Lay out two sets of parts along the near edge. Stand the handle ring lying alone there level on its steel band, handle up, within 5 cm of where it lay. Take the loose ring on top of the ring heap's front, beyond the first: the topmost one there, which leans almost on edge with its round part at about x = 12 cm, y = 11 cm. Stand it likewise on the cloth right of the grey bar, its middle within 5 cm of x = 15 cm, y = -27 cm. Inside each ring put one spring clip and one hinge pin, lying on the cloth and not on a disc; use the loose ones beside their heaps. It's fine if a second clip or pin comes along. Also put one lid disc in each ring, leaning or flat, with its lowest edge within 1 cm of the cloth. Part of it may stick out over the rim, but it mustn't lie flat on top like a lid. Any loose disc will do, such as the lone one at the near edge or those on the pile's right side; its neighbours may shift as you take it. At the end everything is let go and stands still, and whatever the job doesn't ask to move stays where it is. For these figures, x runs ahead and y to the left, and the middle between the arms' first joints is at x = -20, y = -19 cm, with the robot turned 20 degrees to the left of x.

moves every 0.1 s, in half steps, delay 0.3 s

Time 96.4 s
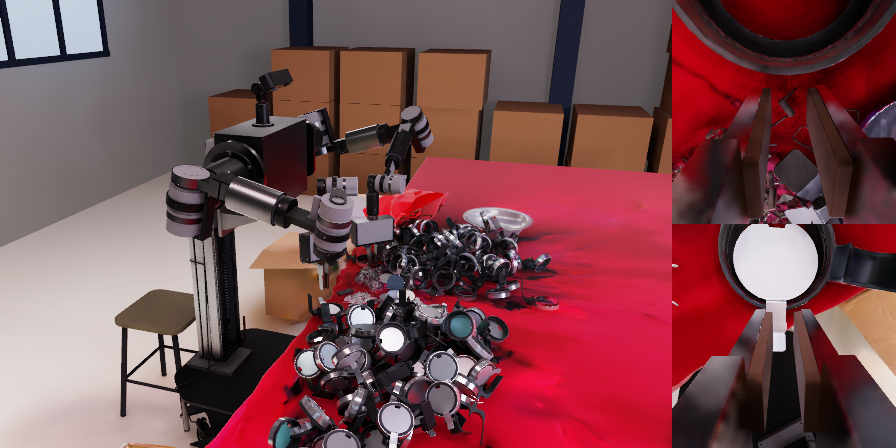C521 R493701646503599483426491434008e499636576 L534717720503600499593498536015e570598781

L500504500
L500504500
L500506500
L500504500
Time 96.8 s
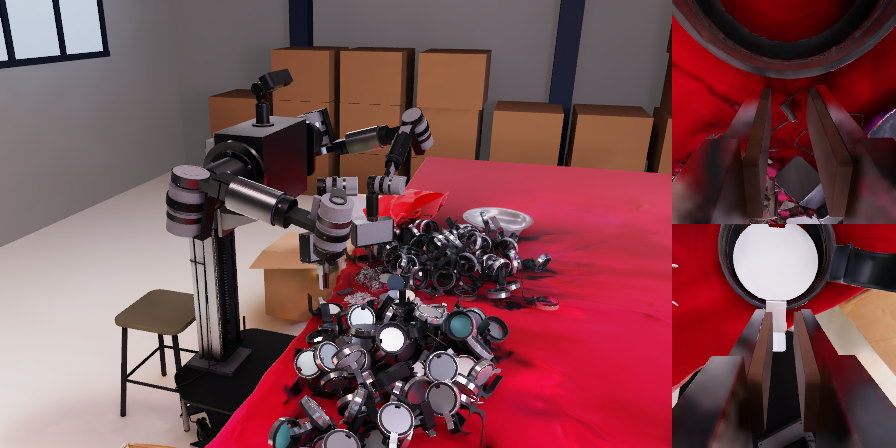C521 R493701646503599483426491434008e499636576 L533717720503600499593498536014e571600781

L499504498
L501504497
hold
hold
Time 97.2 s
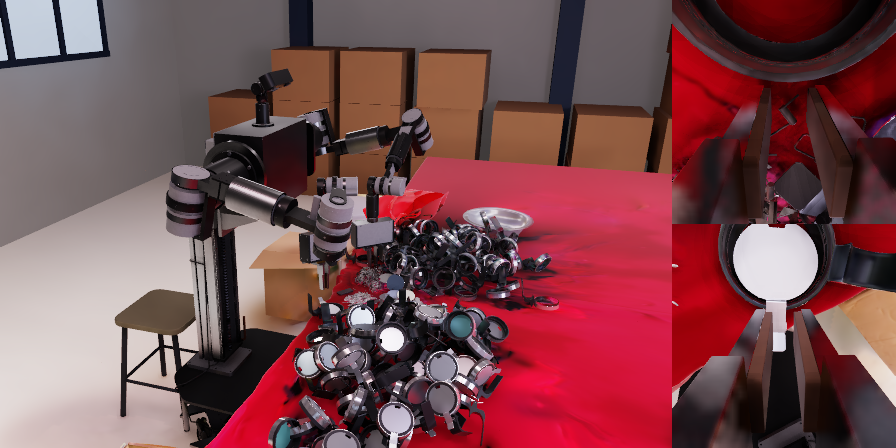C521 R493701646503599483426491434008e499636576 L534718720503600499593498536014e571601781

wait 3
L500500500500500500495
L500500500500500500495
L500500500500500500495
L500500500500500500495
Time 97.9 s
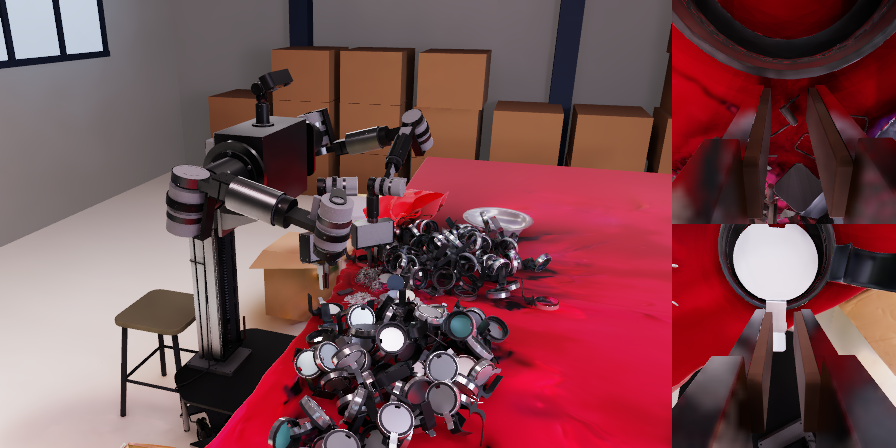C521 R493701646503599483426491434008e499636576 L534719719502600499593498536013e571601781

L500500500500500500495
L500500500500500500495
L500500500500500500495
L500500500500500500495
